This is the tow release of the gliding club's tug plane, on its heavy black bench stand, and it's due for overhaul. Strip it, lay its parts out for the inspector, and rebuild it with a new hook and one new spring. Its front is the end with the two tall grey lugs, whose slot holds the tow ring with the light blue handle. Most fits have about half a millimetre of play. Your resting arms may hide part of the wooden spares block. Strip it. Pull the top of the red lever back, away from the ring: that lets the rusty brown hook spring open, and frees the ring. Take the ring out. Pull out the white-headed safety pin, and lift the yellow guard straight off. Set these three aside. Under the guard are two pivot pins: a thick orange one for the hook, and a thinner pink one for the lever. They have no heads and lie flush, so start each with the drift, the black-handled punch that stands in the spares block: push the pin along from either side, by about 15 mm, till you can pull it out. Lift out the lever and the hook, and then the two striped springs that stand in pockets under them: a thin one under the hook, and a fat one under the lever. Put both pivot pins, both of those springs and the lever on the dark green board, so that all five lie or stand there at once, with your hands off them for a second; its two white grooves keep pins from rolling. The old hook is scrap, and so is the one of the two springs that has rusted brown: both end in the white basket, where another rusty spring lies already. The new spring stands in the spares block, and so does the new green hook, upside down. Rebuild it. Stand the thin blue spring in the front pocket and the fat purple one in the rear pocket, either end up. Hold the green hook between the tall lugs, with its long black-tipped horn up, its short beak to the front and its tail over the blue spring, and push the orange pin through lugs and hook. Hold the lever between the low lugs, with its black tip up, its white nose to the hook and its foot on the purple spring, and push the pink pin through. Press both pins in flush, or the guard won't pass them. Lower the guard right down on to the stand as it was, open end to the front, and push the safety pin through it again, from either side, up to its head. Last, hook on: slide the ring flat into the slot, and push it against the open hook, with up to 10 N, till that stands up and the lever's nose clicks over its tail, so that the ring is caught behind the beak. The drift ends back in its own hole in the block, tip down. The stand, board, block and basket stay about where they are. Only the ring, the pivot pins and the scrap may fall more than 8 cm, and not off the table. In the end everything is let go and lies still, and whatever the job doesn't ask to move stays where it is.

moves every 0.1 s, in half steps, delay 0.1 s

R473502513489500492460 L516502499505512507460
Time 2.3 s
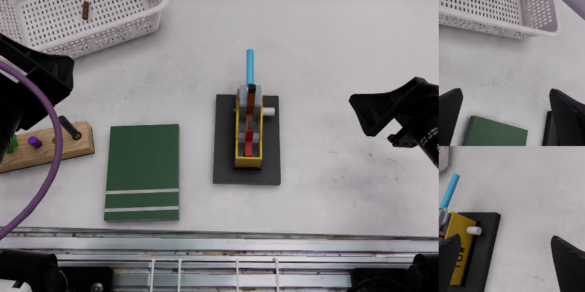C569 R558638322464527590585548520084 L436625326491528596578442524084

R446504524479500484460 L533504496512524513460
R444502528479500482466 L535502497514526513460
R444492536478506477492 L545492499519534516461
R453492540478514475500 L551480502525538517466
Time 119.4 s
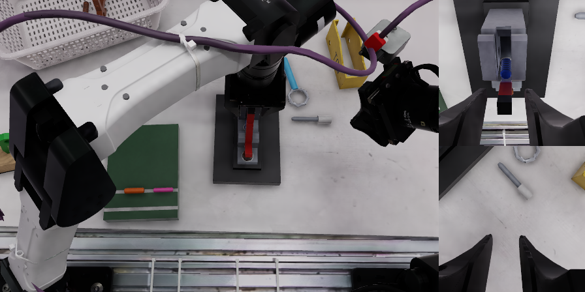C569 R552642315450572548568498574026 L513651322501595532600498503038

L500504500
L500504500
L498504500
L500504500
hold
L500504500
L500504500
hold
L498504500500500502463
L500504500500500502463
L500504500500500502477
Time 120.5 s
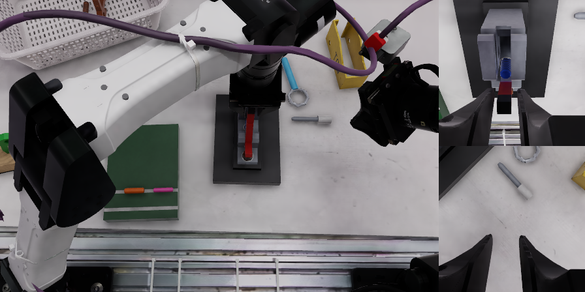C569 R552642315450572548568498574026 L513651322501595532600498502018

L500504500500500502490
L500504500500500502490
L500504500500500502490
L500486500
L500470500
L500452500
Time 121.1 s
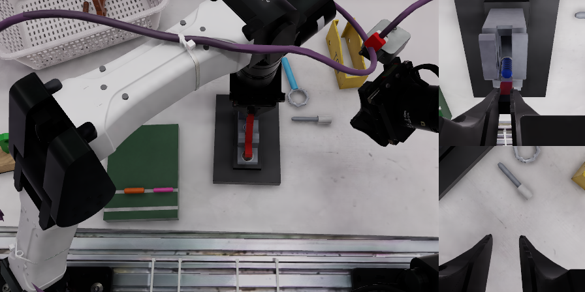C569 R552642315450572548568498574026 L513650322501595532600498502012

L498446498
L497442493500500500490
L496442489502502500490
L476456479508504502490
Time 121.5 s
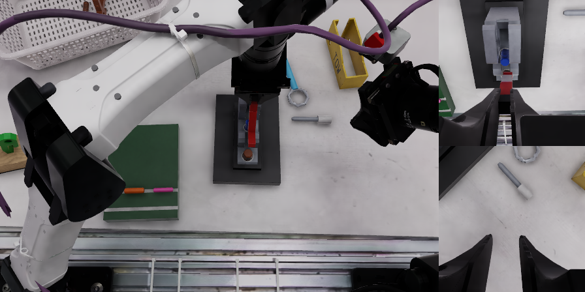C569 R552642315450572548568498574026 L513640323503594535600496502012

L458470475514508503490
L435490469524512501490
L430480474543518490490
L434474483559522481490
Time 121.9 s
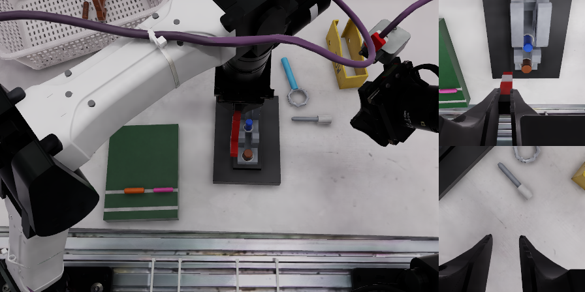C569 R552642315450572548568498574026 L504641317499594534600502499012

L444476495566524476490
L476480516555518480490
L478490518553516482490
L473498515554518484490
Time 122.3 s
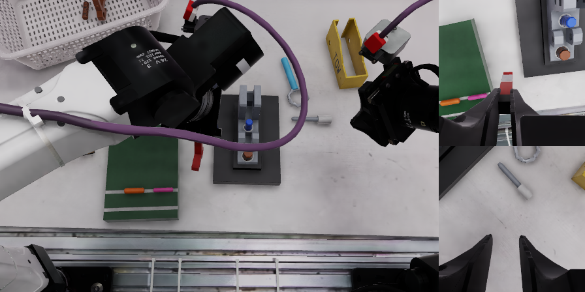C569 R552642315450572548568498574026 L492640311510584553599496489012

L470506506543514490490
L463488503548516485490
L473478511551516482490
L471494504543514488490
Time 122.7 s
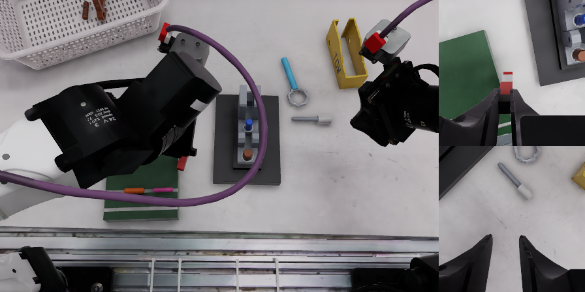C569 R552642315450572548568498574026 L484644309518574565598494480012

L472492507539510489490
L485490513537508489490
L484502511532508492490
L486498509528506493490
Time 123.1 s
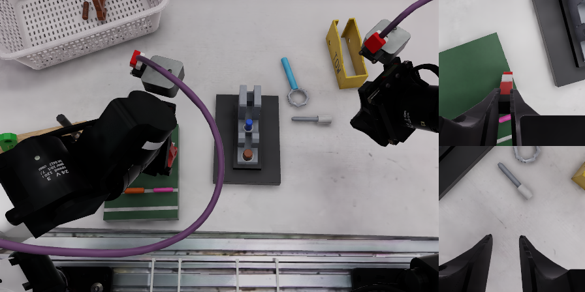C569 R552642315450572548568498574026 L478646306525563574596494473012

L495494515522504492490
L501496516518502493490
L503502515515500495490
L502506513513500494490
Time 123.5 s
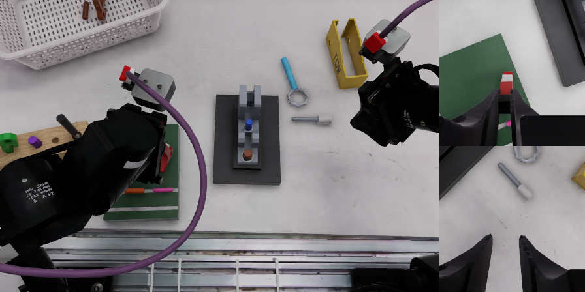C569 R552642315450572548568498574026 L476648306528558577595495469012

L500504512513498494490
L500502512514498493490
L502496513514498493490
L504492513511498494490
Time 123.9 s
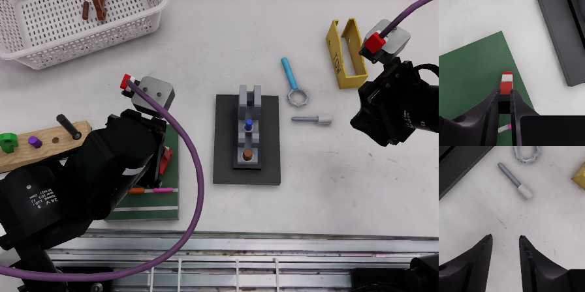C569 R552642315450572548568498574026 L475651306529556577595495469012

L506488513511498494490
L506486513509498496490
L504488513509498496490
L502490513509498496490
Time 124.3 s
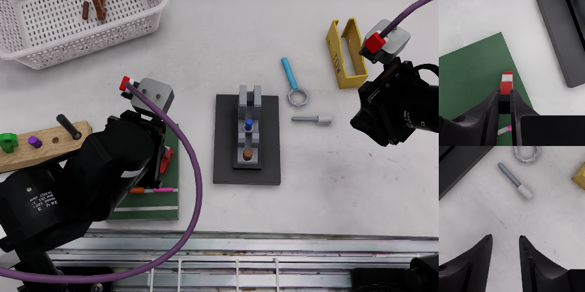C569 R552642315450572548568498574026 L475651306529555578595494468012

L502490511509498498490
L500494508507498497490
L499494504
hold
